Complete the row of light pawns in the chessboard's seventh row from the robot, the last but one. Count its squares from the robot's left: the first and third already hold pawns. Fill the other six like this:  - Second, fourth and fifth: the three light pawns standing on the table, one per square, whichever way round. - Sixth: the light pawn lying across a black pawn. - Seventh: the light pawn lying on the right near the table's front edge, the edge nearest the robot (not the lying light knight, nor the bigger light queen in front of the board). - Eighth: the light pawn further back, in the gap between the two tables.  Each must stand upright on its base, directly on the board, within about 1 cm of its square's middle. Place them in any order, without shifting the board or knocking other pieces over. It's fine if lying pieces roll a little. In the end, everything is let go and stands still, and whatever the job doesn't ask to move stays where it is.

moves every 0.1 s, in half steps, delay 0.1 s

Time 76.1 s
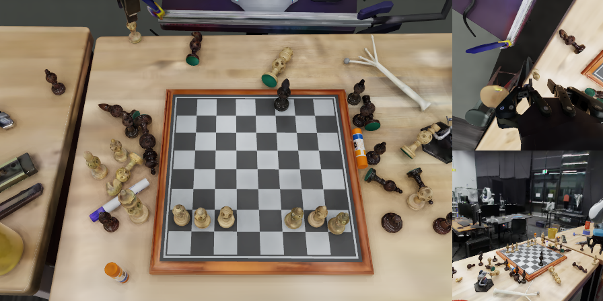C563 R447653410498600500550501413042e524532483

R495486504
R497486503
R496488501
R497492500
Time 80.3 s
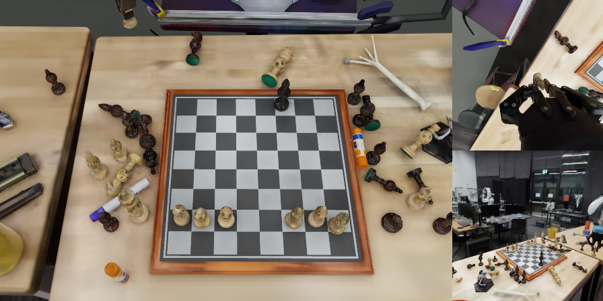C563 R448644406502600498553497415021e524532483

R506460513505506503490
R502486517507506502490
R499492517508506503490
R498492515508504503490
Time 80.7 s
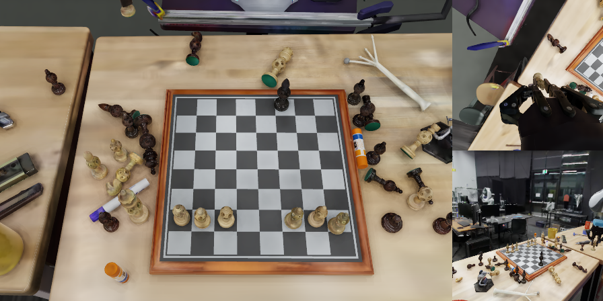C563 R449640405502600497552497415021e527533488

R498492513505504503490
R497492508
R497492505
R498494501
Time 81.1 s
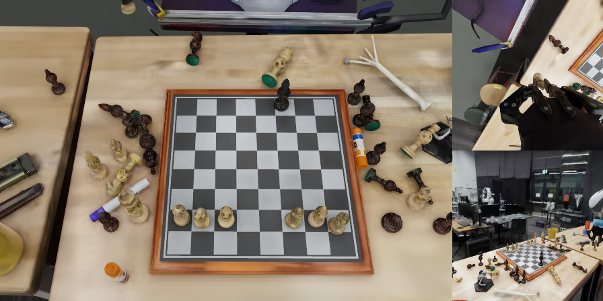C563 R449640407500600500551500414021e528533487

R500496500
hold
hold
hold
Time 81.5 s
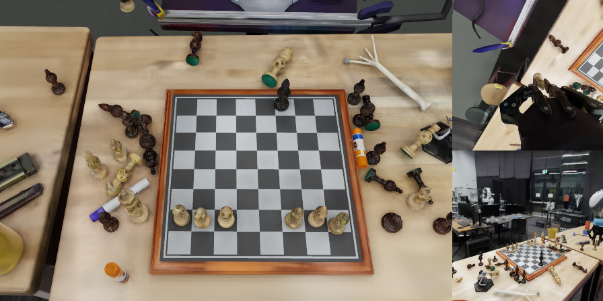C563 R449639407500600500550500414021e528533488

hold
R517502474
R533504450500502500490
R549504425
R547508430499504498490
R548510424
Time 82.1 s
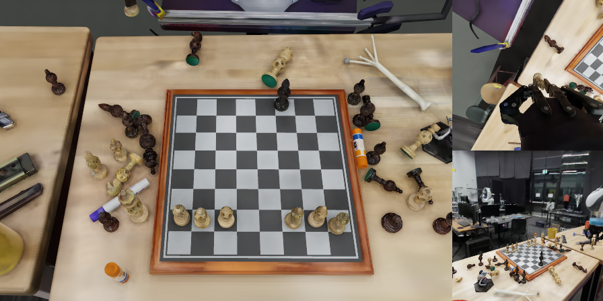C563 R454638401498600501550501413021e528532487

R547512420499506496490
R547512408497508497490
R538512419497506497490
R538514416497506497490
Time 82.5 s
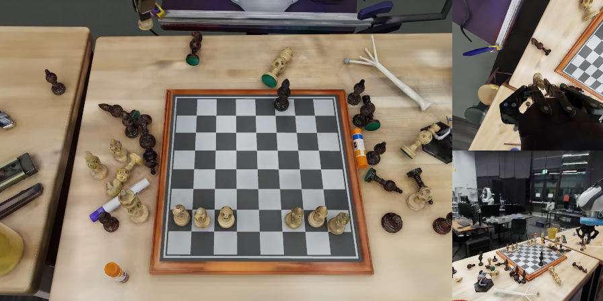C563 R461638391499600501548502412021e527532483

R540514412497506497490
R546514404497506497490
R538514416497506497490
R540516412497506497490
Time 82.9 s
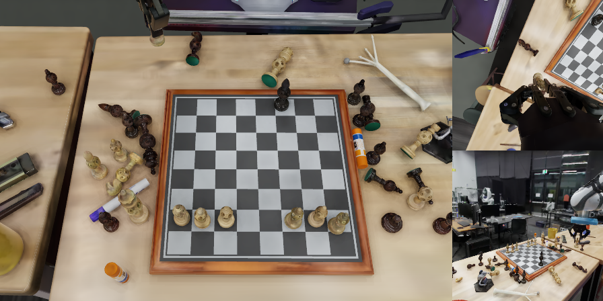C563 R468639381498600501546502411021e526531478

R542516411497506497490
R548516403497506497490
R540516415497506497490
R541516414499506496490
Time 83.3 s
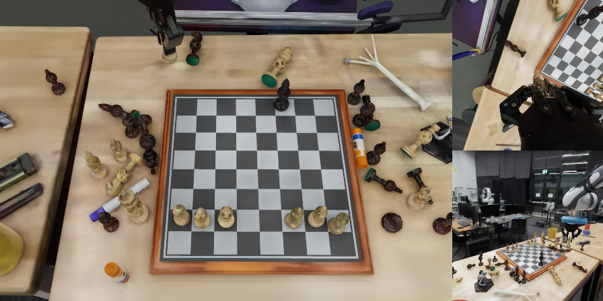C563 R474639371498600501545502411021e524530472

R542516411499506496490
R548516403497506497490
R541516416497506497490
R544518414499506496490
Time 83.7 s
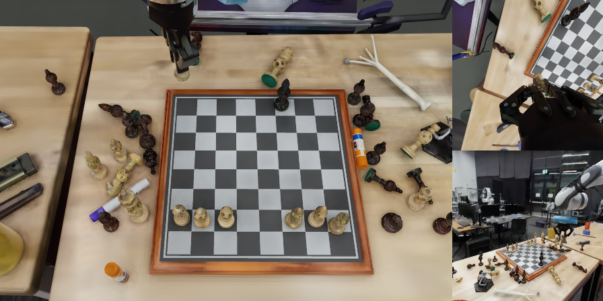C563 R481639361498600501543502410021e523530465

R546518410498506494490
R549518401498508494490
R543518415499506496490
R544520414499506496490
